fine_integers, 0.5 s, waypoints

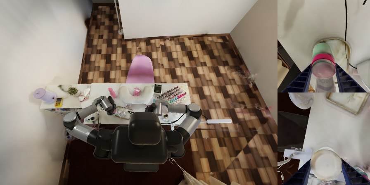R 238 -58 88, -9 38 -92, 97 23 0, 60. L 280 272 88, 0 -1 -100, 94 -33 0, 49. Camera 26 -4 1234, 38 2 -92, 2 -100 -1
23766,-5808,8846,-17478,-21982,-3528,6016,27996,27219,8756,25623,18117,-97,4856

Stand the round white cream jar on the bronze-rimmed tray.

23759,-5811,8861,-17479,-21980,-3525,4666,27971,26245,7910,25650,18096,-99,3698
